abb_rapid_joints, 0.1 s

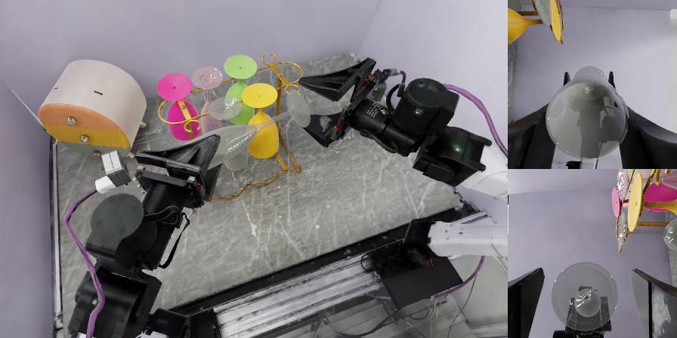R joints 41 54 57 -5 10 90, 263 -68 409, 86 51 -3, -3 -1 -100, 91. L joints -34 38 54 -17 -1 -90, 206 121 414, 83 -56 -1, 1 -1 100, 52. Camera -85 147 833, 49 -16 -86, -32 -95 0
T_ROB_R: MoveAbsJ [40.6,54.4,57.3,-4.7,9.9,90.4], vmax, fine, tool0;
T_ROB_R: g_MoveTo 90.6;
T_ROB_L: MoveAbsJ [-34.5,38.3,54.3,-17.1,-0.6,-89.7], vmax, fine, tool0;
T_ROB_L: g_MoveTo 51.8;

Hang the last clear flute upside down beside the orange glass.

T_ROB_R: MoveAbsJ [42.0,54.7,58.3,-5.1,8.8,89.9], vmax, fine, tool0;
T_ROB_R: g_MoveTo 91.5;
T_ROB_L: g_MoveTo 11.5;
